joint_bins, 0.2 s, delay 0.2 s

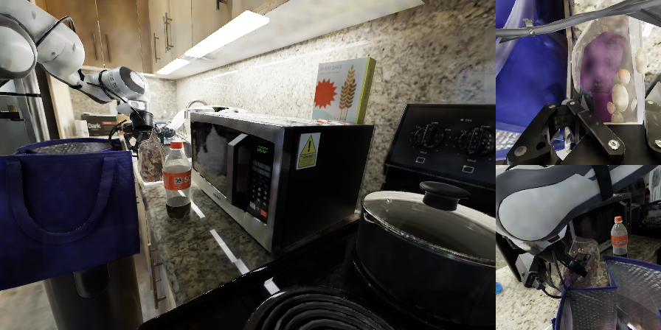R joints 32 50 6 -54 -24 79 147, 592 308 114, -14 -51 -85, 96 -29 2, 60. Camera 311 -464 316, 71 65 -28, 69 -73 5

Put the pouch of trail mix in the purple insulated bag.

119 111 134 119 140 137 112 57
